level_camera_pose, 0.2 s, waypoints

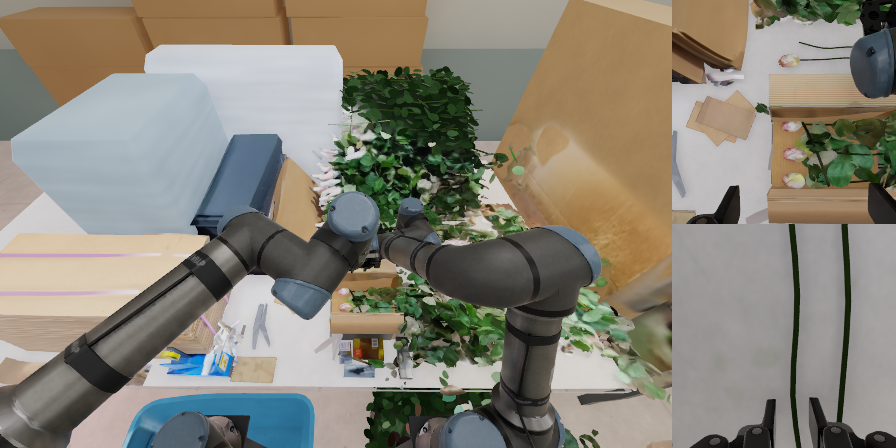R 248 931 657, 1 100 0, 2 0 100, 25. L 24 573 386, 0 94 34, 100 0 1, 87. Camera 947, 0 73 68, 100 0 0
R562733414501600500502500600025 L506643347500594534600500501087

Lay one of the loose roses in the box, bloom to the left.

R562732415501600500501500600025 L506643347499594534600500501088
